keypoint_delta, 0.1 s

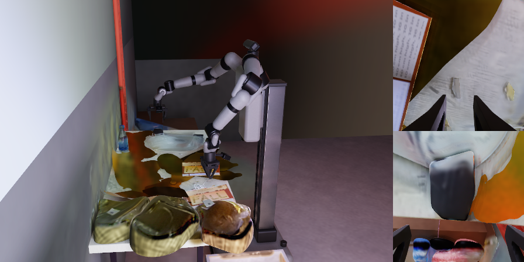R -263 716 2208, -5 100 -1, -98 -5 -21, 89. L 65 806 1556, 1 100 0, 38 0 -92, 25. Camera 840, 0 34 94, 100 0 0

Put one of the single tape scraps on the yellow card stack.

R500500500505500501496500500 L498506501500499495499500505
